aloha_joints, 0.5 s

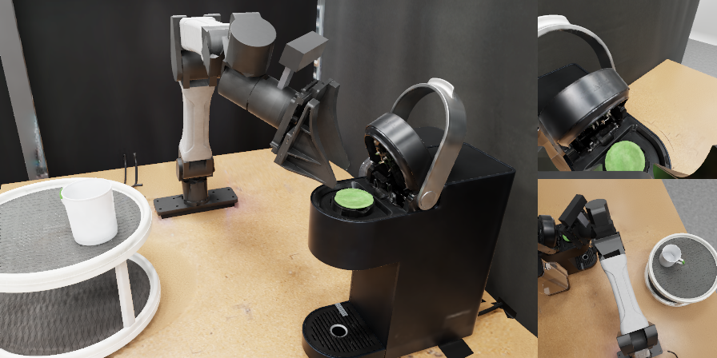R joints -1 107 112 -35 -41 -20, 501 94 313, 66 65 -38, 70 -71 -2, 56. Camera 1026 -206 603, -83 32 -45, 35 93 1
[-0.012, 1.874, 1.948, -0.606, -0.721, -0.353, 0.76]

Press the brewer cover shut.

[-0.060, 1.812, 1.908, -0.650, -0.785, -0.397, 0.75]
